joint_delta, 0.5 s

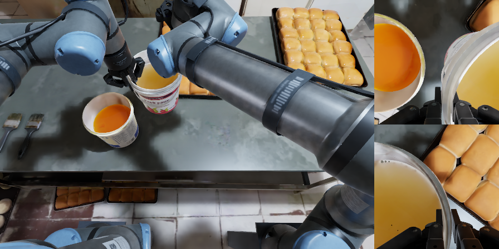R joints -48 -107 -87 -60 92 6, 583 49 243, 17 21 -96, 58 -81 -7, 13. L joints -85 -87 -106 -75 87 -32, 480 191 242, 4 -5 -100, 58 -81 7, 12. Camera 63 -1 753, 47 2 -88, 1 -100 -2

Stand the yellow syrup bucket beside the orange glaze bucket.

R504522447531502494487 L488525452526501480488
